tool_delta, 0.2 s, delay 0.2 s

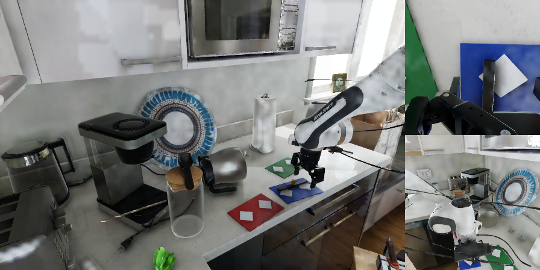R 407 552 800, -2 100 5, 37 6 -93, 88. Camera 576, -1 38 92, 100 3 0

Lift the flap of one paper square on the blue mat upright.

R502502511499501499500
